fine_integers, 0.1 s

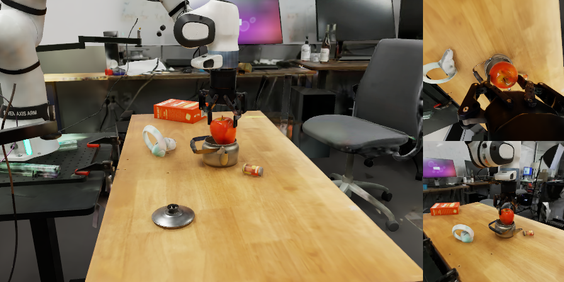R 554 -36 121, 0 0 -100, 88 -47 0, 72. Camera 399 -1084 435, 11 94 -33, 99 -12 0
55402,-3627,12091,26931,16176,-27,7153

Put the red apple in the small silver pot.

54835,-3593,10178,26947,16258,-45,3177
